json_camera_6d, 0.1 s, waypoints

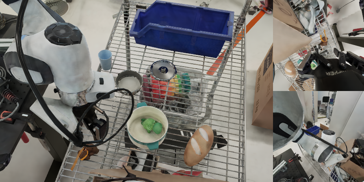R -136 116 802, 1 66 75, -79 -46 42, 65. Camera 823, 0 -56 -83
{"arm": {"position": [-0.136, 0.116, 0.802], "rotation": [-0.617, 0.596, -0.515, -0.787, -0.455, 0.416], "gripper": 0.065}}

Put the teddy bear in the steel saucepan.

{"arm": {"position": [-0.152, 0.124, 0.796], "rotation": [-0.602, 0.608, -0.518, -0.799, -0.446, 0.404], "gripper": 0.064}}
